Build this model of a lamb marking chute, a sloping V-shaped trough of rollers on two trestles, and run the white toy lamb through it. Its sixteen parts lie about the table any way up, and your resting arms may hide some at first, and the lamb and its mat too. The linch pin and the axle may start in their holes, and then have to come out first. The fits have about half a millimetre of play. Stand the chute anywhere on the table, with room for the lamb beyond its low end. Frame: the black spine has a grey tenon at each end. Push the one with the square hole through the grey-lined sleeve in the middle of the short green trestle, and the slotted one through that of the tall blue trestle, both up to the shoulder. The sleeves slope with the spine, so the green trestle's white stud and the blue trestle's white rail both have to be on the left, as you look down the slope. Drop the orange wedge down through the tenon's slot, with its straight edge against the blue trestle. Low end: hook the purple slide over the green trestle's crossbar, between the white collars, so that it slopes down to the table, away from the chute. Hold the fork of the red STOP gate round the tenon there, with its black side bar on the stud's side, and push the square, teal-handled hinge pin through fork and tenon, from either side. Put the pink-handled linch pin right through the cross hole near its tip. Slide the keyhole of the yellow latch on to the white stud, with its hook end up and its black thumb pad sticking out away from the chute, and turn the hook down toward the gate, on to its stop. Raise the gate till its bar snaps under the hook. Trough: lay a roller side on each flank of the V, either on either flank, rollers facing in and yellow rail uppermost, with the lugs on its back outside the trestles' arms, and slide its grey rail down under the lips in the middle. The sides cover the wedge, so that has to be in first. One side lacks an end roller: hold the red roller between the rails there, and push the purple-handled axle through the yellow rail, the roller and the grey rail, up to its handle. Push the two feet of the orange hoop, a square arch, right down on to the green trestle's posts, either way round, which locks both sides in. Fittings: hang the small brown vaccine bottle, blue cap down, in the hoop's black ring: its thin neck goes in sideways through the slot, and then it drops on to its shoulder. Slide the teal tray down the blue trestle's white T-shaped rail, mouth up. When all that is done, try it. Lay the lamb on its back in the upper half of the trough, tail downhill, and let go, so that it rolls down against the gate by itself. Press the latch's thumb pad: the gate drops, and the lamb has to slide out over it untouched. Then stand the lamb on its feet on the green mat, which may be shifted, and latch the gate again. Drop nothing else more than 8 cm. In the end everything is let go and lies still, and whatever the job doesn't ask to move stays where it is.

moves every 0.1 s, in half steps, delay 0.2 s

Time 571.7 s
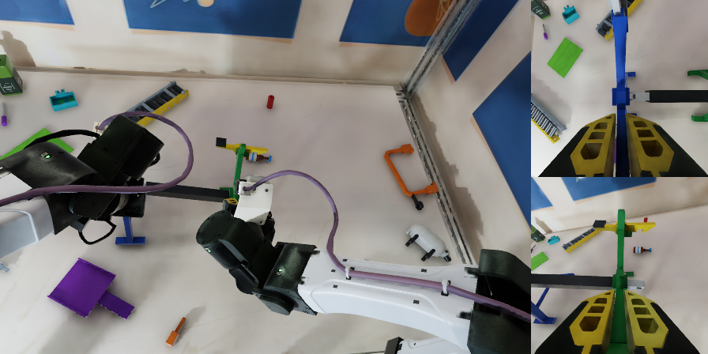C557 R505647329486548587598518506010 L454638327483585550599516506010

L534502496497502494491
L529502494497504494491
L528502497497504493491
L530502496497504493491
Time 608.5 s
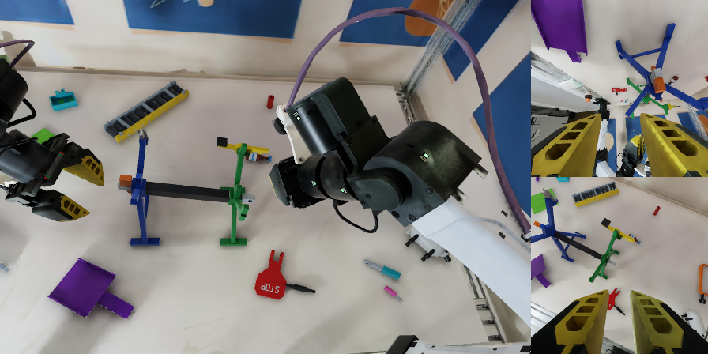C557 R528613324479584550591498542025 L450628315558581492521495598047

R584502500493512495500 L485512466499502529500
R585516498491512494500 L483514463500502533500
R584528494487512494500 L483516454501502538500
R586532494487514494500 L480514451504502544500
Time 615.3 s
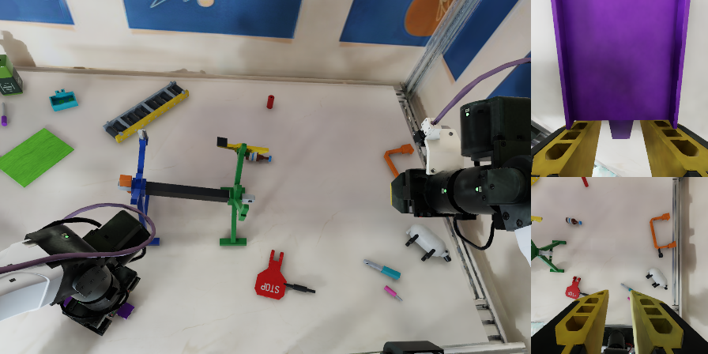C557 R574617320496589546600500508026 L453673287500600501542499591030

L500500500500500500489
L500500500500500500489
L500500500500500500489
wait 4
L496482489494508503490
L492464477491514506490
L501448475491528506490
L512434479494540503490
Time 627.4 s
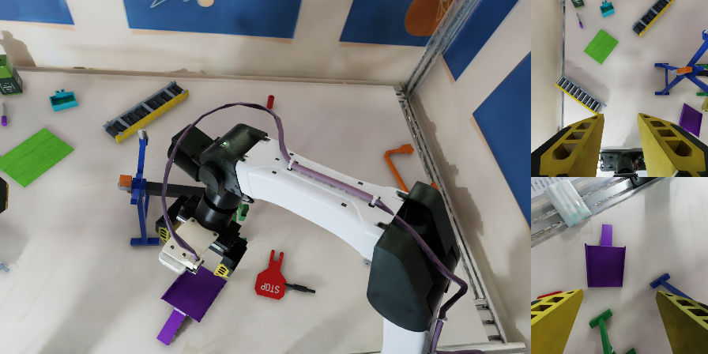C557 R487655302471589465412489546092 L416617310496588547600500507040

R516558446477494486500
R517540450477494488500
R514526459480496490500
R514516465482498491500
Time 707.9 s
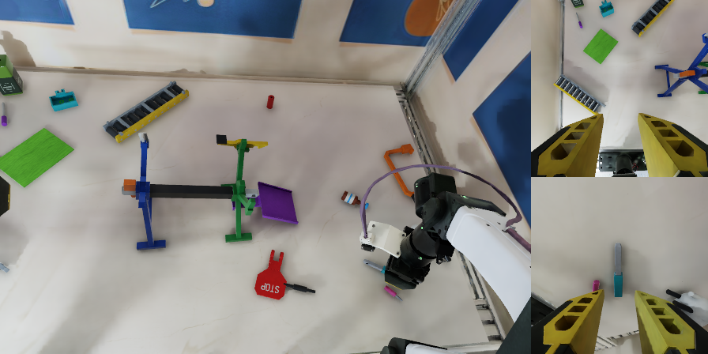C557 R589669306505600500545498589037 L416617310497588547600500507042

R501528494
R503528493494500501500
R503524493
R501520496
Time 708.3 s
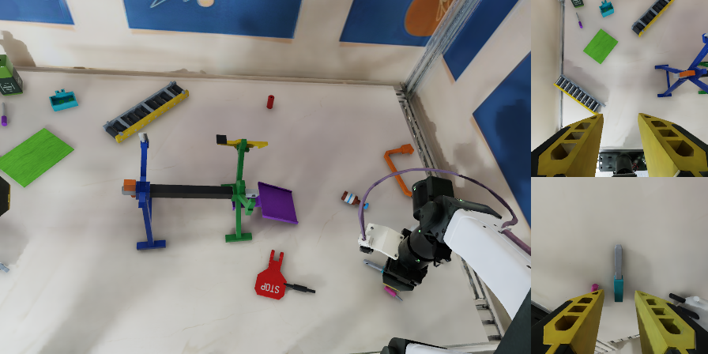C557 R589671306505600500545498589037 L416617310497588547600500507042

R501516496
R501514496
R501514496
R501514496
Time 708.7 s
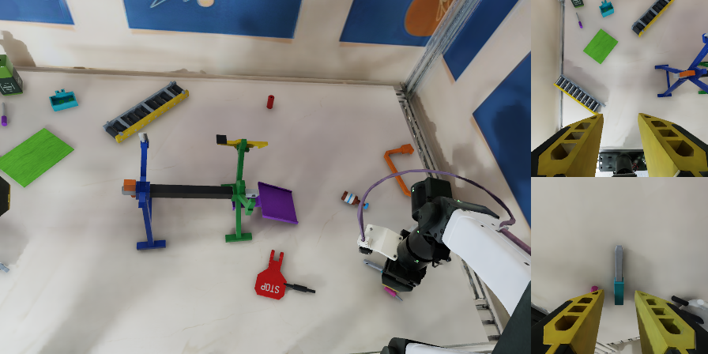C557 R589672306505600499545499589037 L416617310497588547600500507042

R501512496
R502508498
hold
hold
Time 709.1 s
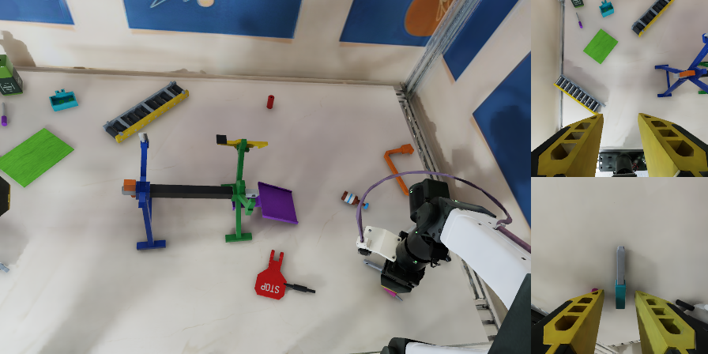C557 R589673305504600497545500589037 L416617310497588547600500507042

hold
R500500498500498500468
R500500498500498500468
R500500498500498500485
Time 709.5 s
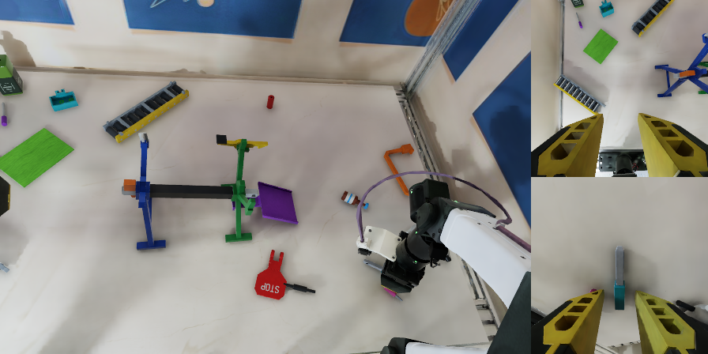C557 R589674305504600498545500589021 L416617310497588547600500507042

R500498498500498500495
R500498498500498500495
R500500498500498500495
hold
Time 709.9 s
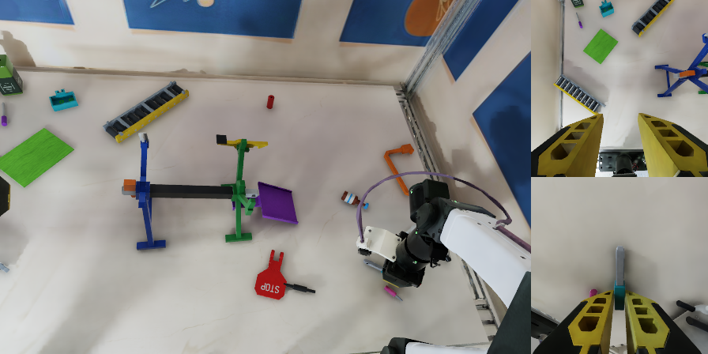C557 R589674305504600498545500589011 L416617310497588547600500507042

hold
hold
hold
R493480485494502501490
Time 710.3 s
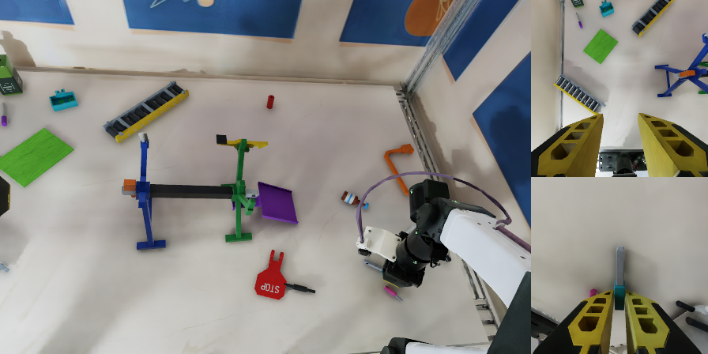C557 R589674305504600498544500590011 L416617310497588547600500507042

R488460472488504502490
R481424475489508504490
R479392488494510503490
R476364513506512501490
R473354517510514500490
R472370514509514502490
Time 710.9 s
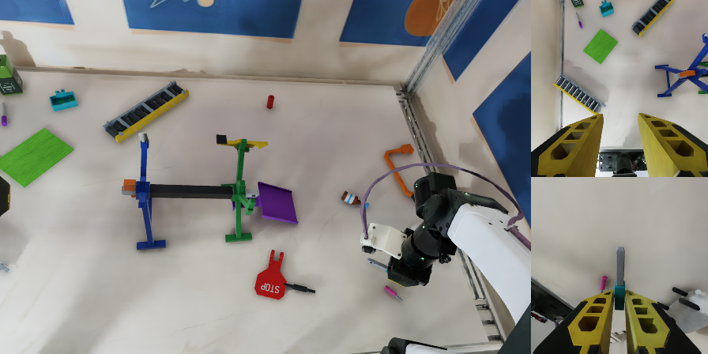C557 R588662305504600498545500589011 L416617310497588547600500507042

R476390511507514503490
R475410499503518504490
R470416494501522504490
R450402495503534507490
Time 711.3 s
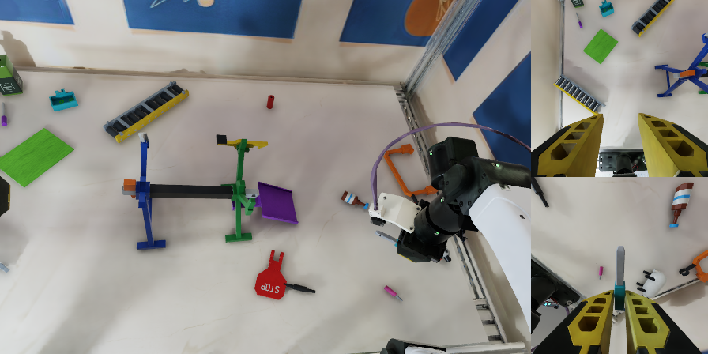C557 R585645310505600505548493587011 L416617310497588547600500507042

R433386499504544509490
R405390504506552511490
R391406503503558514490
R391440495497556515490
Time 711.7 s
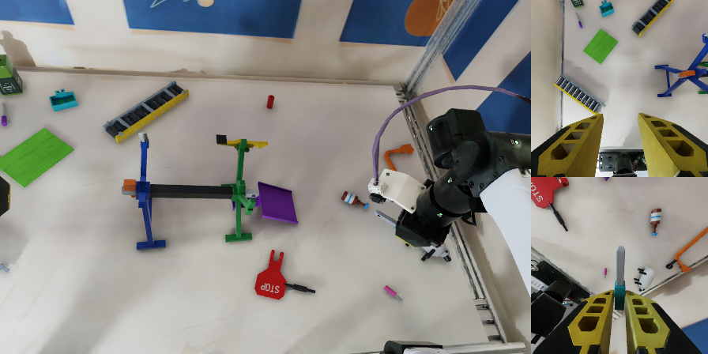C557 R576628313504599512558488580011 L416617310497588547600500507042

R405458492495554515490
R413466492497550515490
R436472496496542513490
R431474499498538513490
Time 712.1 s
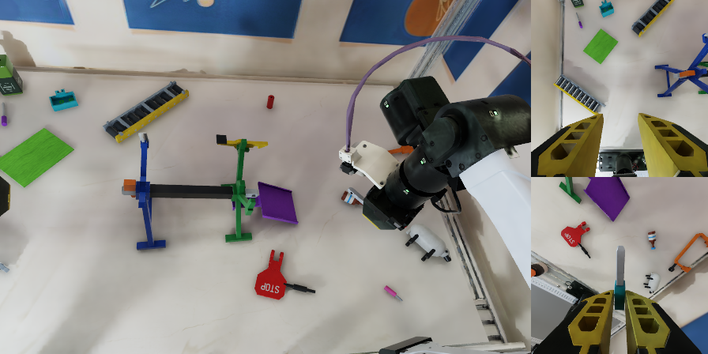C557 R559621313500599511572492569012 L416617310497588547600500507042

R422478497497536515490
R404478496497534517490
R424482498499530515490
R424484498497532515490
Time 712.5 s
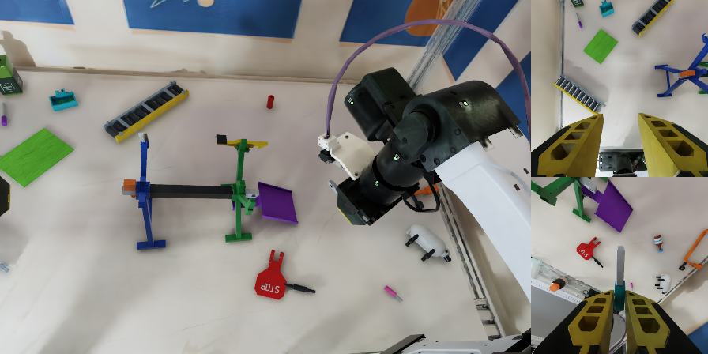C557 R548620313498599511580495560012 L416617310497588547600500507042

R416484498497532517490
R400482499498532519490
R416484500497528517490
R416486500499530518490
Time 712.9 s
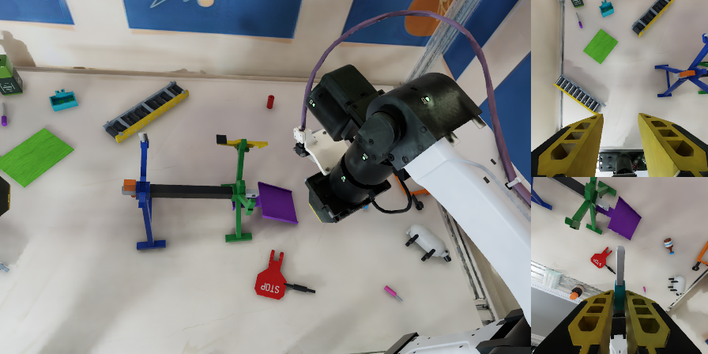C557 R537619312495599510586499551012 L416617310497588547600500507042

R409486501499532518490
R392486500500532520490
R411486505500528520490
R411490505500530520490
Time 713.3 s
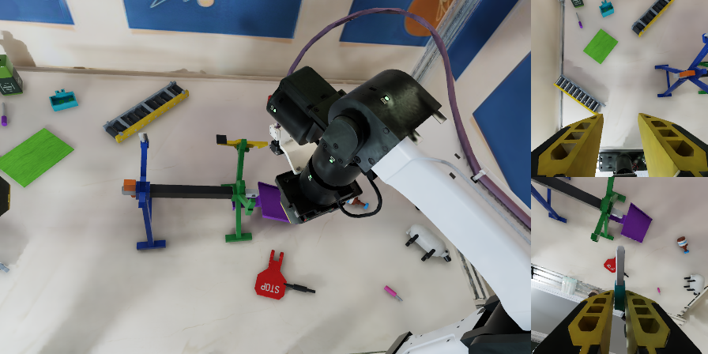C557 R526619311493599509591503542012 L416617310497588547600500507042

R405492504500530520490
R385494504500530522490
R401496505500526520490
R405504504500528520490
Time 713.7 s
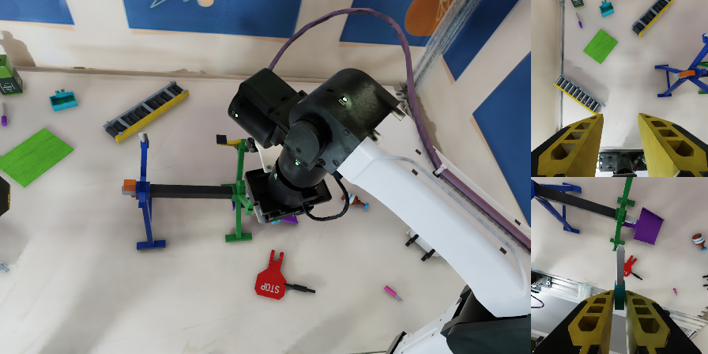C557 R515620310490599509594507533012 L416617310497588547600500507042

R403508502500528520490
R390514501500528520490
R403512502500524520490
R414526500499522516490
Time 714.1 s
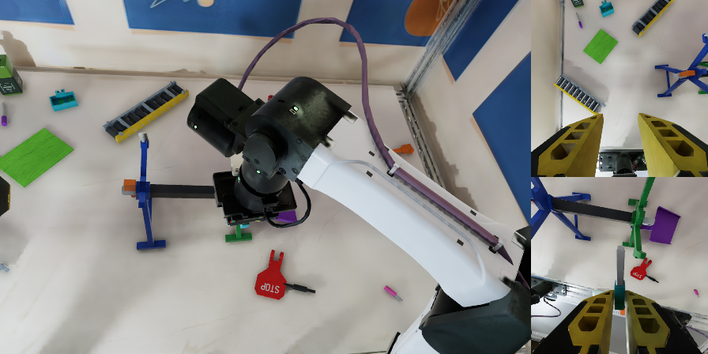C557 R504624309488599508597510523012 L416617310497588547600500507042

R422536497499522515490
R419556491496520511490
R433554492495516507490
R451564491494512503490
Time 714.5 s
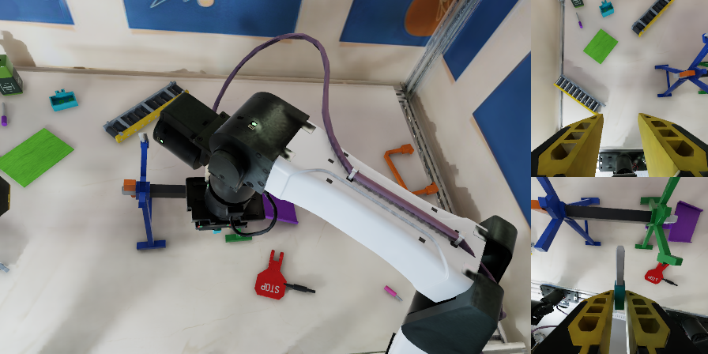C557 R495629308485599509598513516012 L416617310497588547600500507042

R467568488494508499490
R475562486494506499490
R471550489494504501490
R468540494497506505490
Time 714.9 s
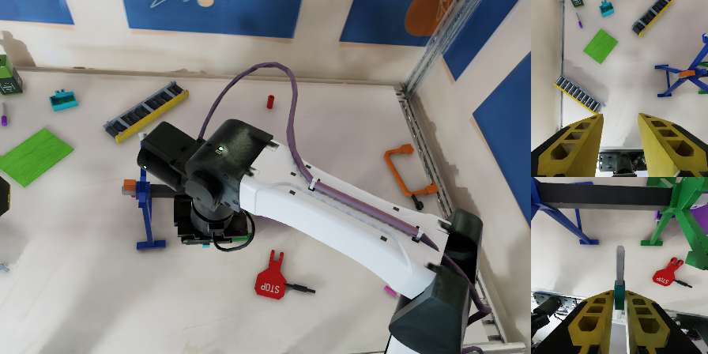C557 R493640306490599505599509513012 L416617310497588547600500507042

R473556489494506501490
R479578484491508498490
R482594479491508494490
R479574484491508498490
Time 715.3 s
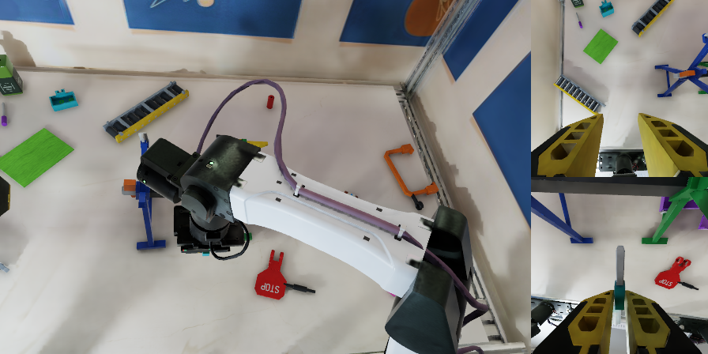C557 R493648305493600504599507512012 L416617310497588547600500507042

R477564486494508499490
R475556488494508501490
R481558485494506499490
R483558485494506499490
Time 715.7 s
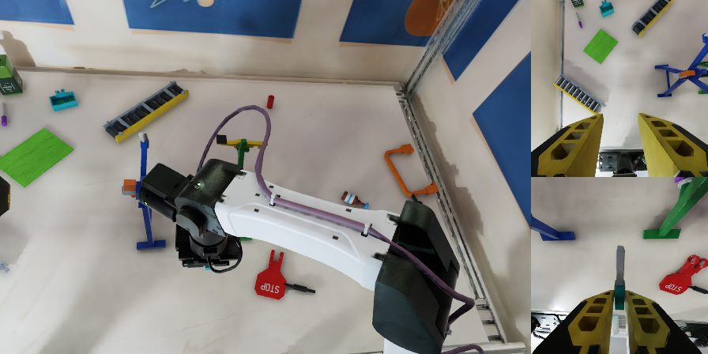C557 R494658303497600500600503510012 L416617310497588547600500507042

R481544487496506501490
R480536490496506503490
R478532490496506503490
R482532489496504501490
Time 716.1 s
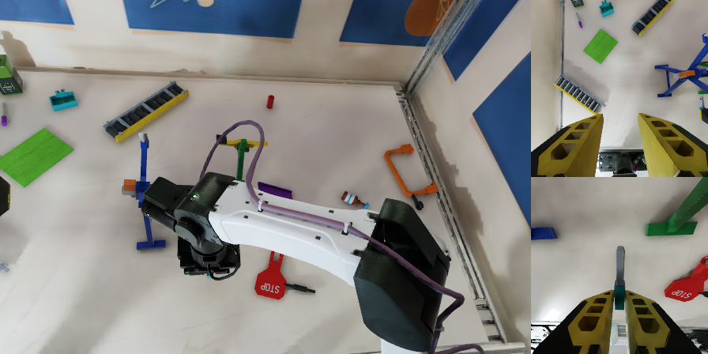C557 R494665302500600499600501509012 L416617310497588547600500507042

R484532489
R486530489
R486530489
R486528489496504501490
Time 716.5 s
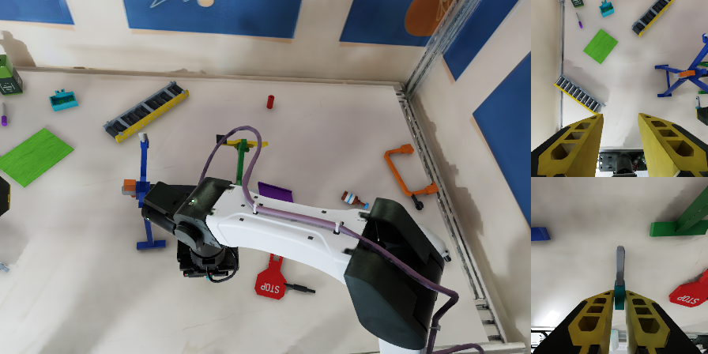C557 R494668302500600498600500509012 L416617310497588547600500507042

R484522489
R482518491
R484514491
R484514491
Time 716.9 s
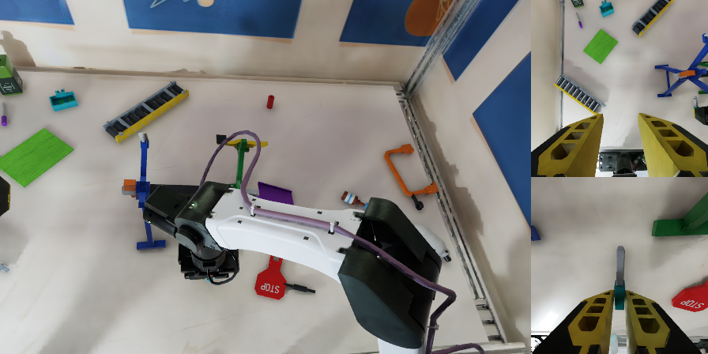C557 R494670301500600498600500509012 L416617310497588547600500507042

R486512489
R486512489
R486510490
R489504496
